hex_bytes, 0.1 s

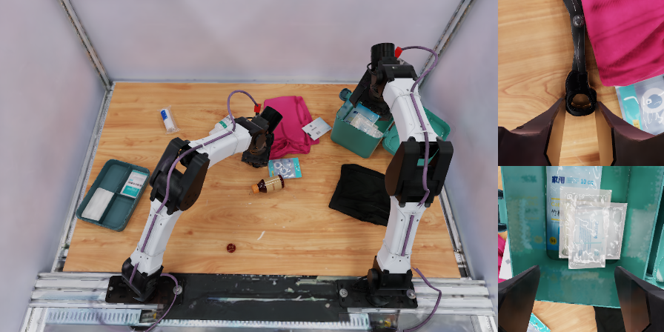R 354 819 667, 24 85 47, 82 7 -56, 75. L 15 962 572, 9 92 39, 97 0 -22, 30. Camera 979, -1 87 50, 100 1 0

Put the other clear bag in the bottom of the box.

7AC7F175684A82176520D8197DE7C9800800800FFF
